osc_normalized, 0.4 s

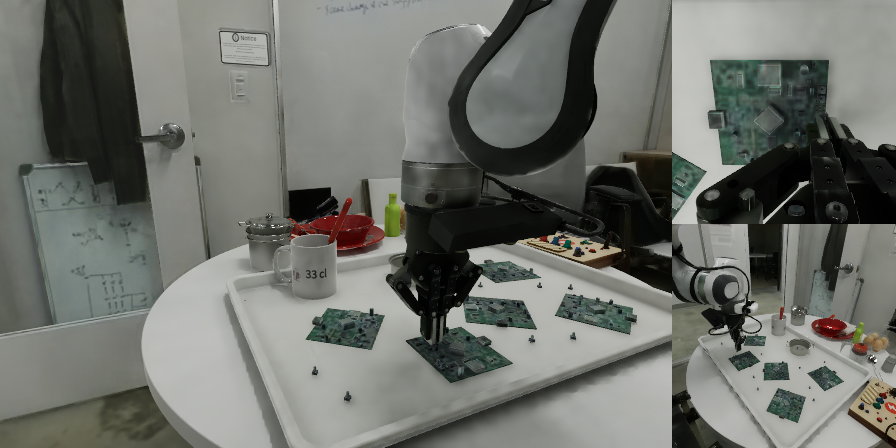R 459 175 48, 0 -1 -100, 14 99 -1, 1. Camera 129 497 305, 84 -47 -25, -49 -87 -2

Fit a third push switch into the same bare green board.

[0.001, -0.003, -0.047, 0.000, 0.000, 0.000, 1.00]
